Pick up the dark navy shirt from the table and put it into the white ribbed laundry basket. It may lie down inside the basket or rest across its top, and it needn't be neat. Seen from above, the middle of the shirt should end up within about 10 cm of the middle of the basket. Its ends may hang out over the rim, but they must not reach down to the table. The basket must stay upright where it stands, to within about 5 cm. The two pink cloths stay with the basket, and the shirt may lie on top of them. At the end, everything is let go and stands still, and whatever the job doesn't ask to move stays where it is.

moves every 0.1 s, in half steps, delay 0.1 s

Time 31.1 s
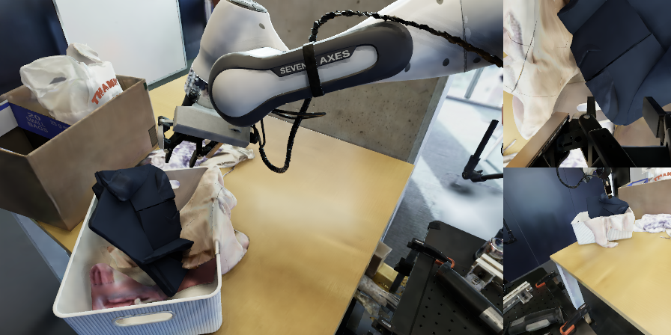C539 R459604382457590504412459477051e594529328

R565386476505478493500
R569380460509470491500
R554404438511460490500
R539430424512454488500
R522462418514452488505
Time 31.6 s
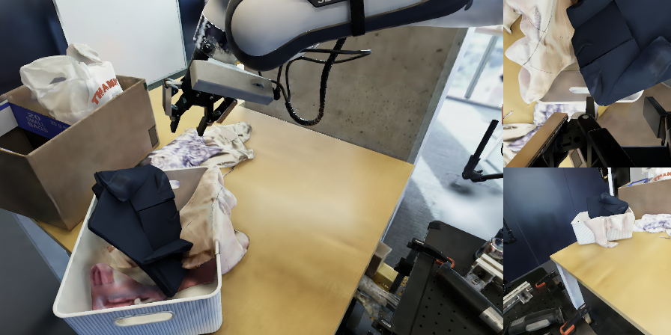C539 R466584380458591504415462463052e601518325

R511484420516450488505
R501498421518450487505
R495504422519450489500
R491502425519450489500
R489502425521450489500
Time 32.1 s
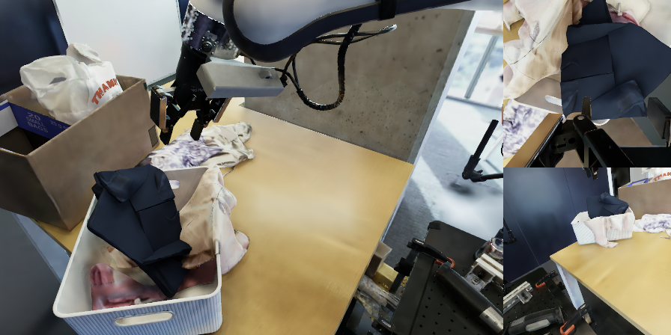C539 R466578362462592500432472432059e603514320

R489498427521450489500
R488496433519454489500
R491494455515466492500
R489492467513472494505
R490494475511474494505
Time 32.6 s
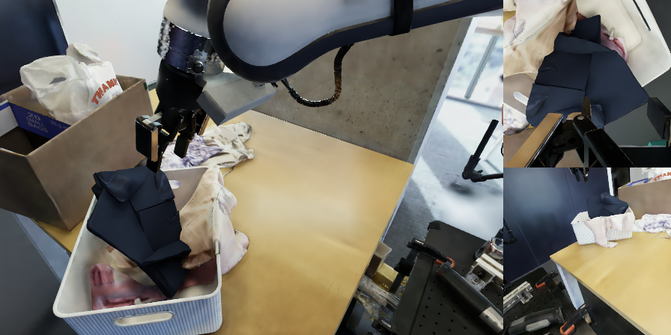C539 R463578347466594500453483413060e602514316

R491494477509476495500
R489494479509480495500
R490496489507486495500
R489496494505490495500
R489498496505490495500
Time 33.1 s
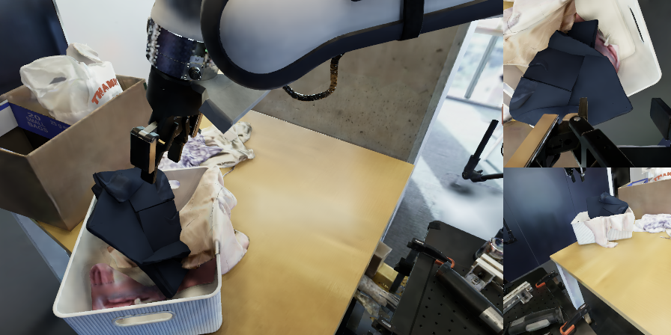C539 R463578341468595500465488407064e601513315

R487498494506488497500
R485500492506488497500
R484500490506488497500
R485500496504492497500
R486500502504494497500
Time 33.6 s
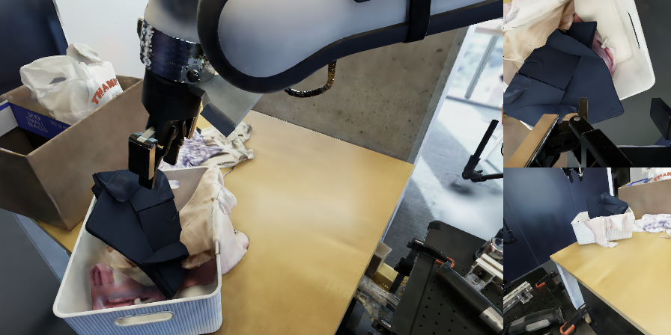C539 R462577338469595501471491405064e601513314

R487502508
R487502510
R487502510
R487502508
R487500508
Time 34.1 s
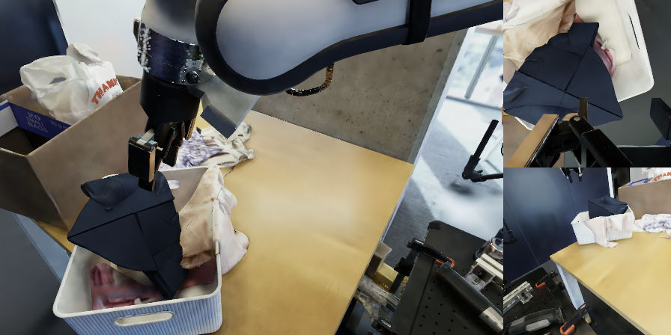C539 R462578338470595501473493404064e600514314

R487496506
R491494505
R496494503
R500496500
hold
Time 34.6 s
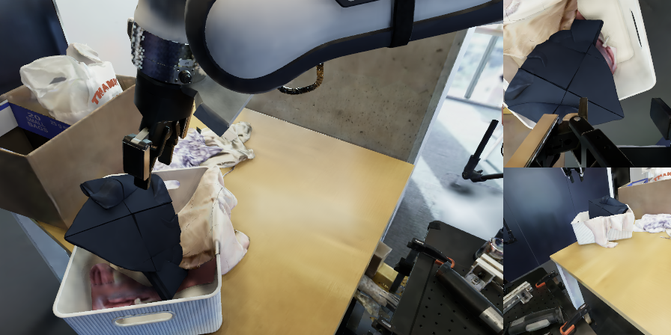C539 R460578339470595501474493404064e598516315

hold
hold
hold
hold
hold
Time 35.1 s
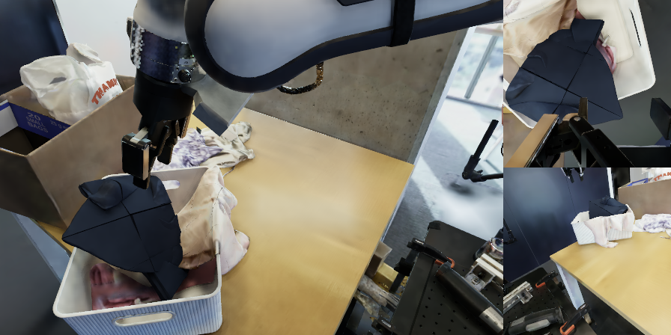C539 R460577339470595501474493404064e598516315

hold
hold
hold
hold
hold
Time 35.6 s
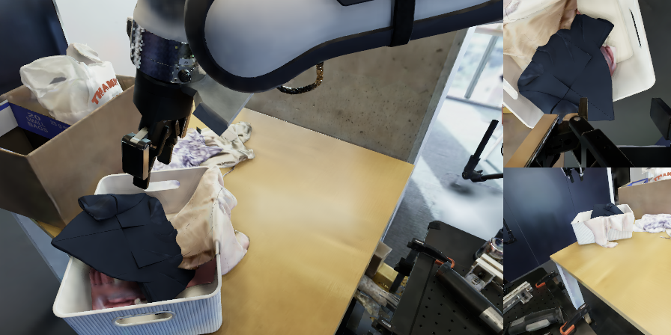C539 R460577339470595501474493404064e598516315

hold
hold
hold
hold
hold
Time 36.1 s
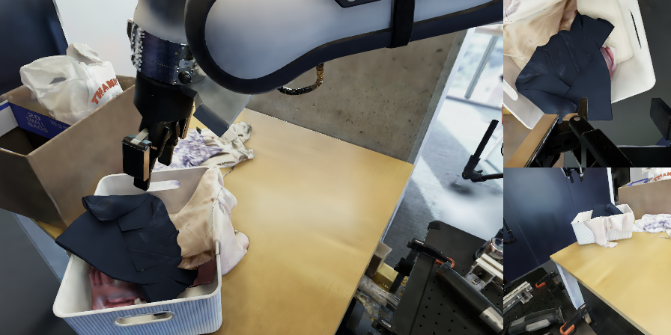C539 R460578339470595501474493404064e598516315

hold
hold
hold
hold
hold
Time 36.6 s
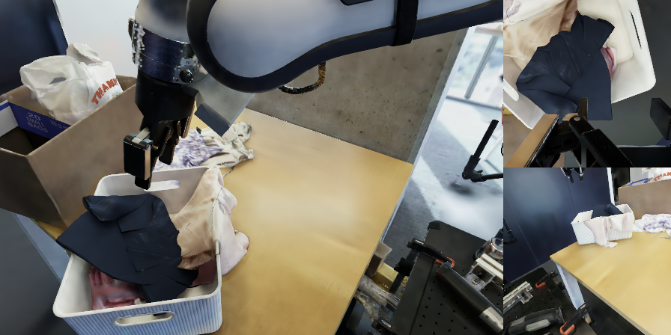C539 R461577339470595501473493404064e599516315

hold
R485520482500492502500
R472540464503484504500
R470540464503484504500
R461552457505478505495
R453558454505474507495
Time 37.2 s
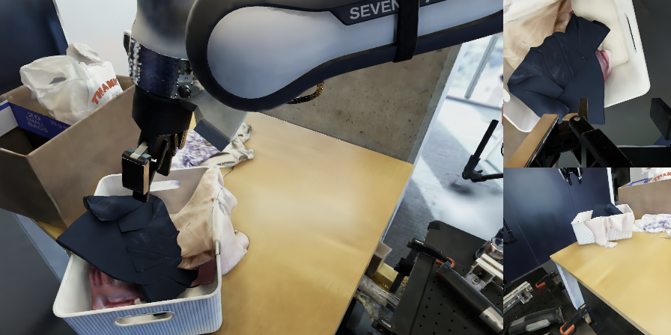C539 R460581335470595501477494403064e598516314

R446566449505470507500
R444572446505470507500
R440576448505470507500
R440578448505470509500
R450558465505478507500
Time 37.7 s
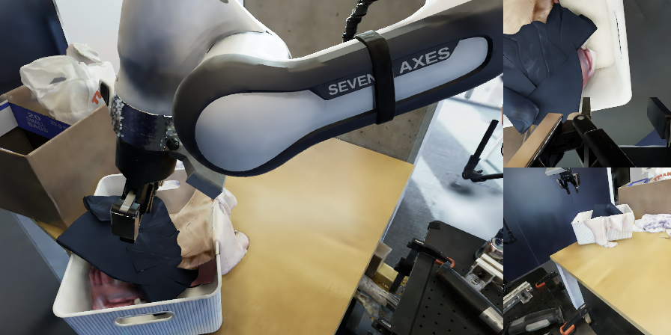C539 R453593324468595499493496400059e594520313

R449558471503480508492
R445562472503480506492
R439572468503478508495
R444558476503484508500
R443562480503486506500
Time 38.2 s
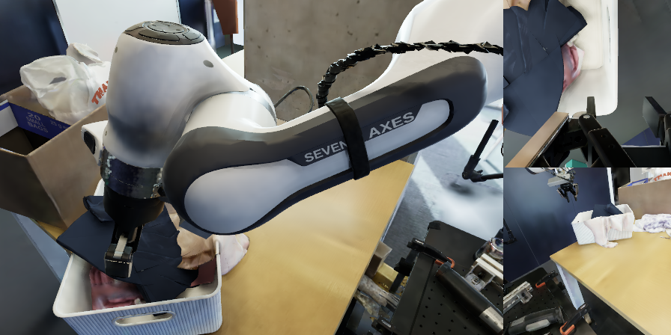C539 R448605318466594497504498400051e589526313

R443558486503488506500
R444556490501490506500
R446552492501490506500
R453540497501492506500
R458534500503494506492
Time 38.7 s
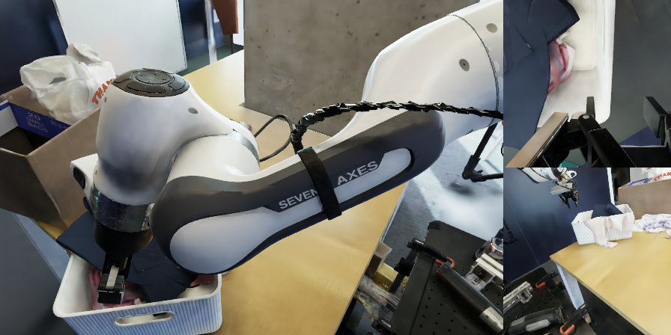C539 R444614314466594495509498400052e584534312

R460530502503494506492
R462528502503496506495
R464528503503496506500
R466528503503496504500
R466528505503496504500
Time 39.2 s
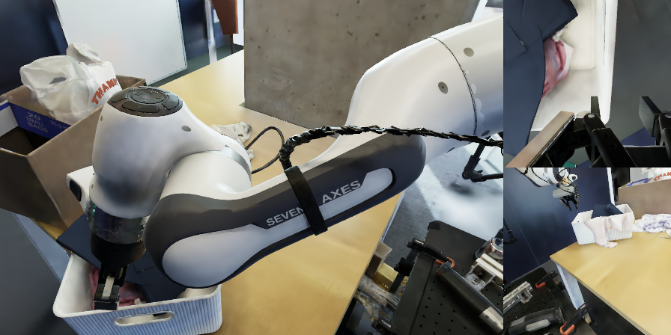C539 R441618313465594495510498401044e582538312

R468528505503496504500
R470524504503496504500
R474518504505496503500
R477512505505496503500
R479510505505496503500
